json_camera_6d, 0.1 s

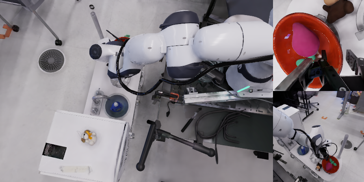R -113 -207 1252, 22 -9 97, -48 86 18, 40. Camera 1221, 0 -27 -96
{"arm": {"position": [-0.113, -0.207, 1.252], "rotation": [0.851, 0.505, -0.145, -0.478, 0.859, 0.183], "gripper": 0.040}}

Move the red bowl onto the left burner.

{"arm": {"position": [-0.115, -0.203, 1.256], "rotation": [0.847, 0.511, -0.145, -0.488, 0.856, 0.168], "gripper": 0.000}}
